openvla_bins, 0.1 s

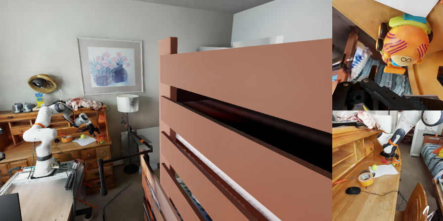R -896 327 2212, 60 80 2, 27 -22 94, 89. Camera 1016, 0 -96 -28

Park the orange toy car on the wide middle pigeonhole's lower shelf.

129 133 129 129 128 127 255
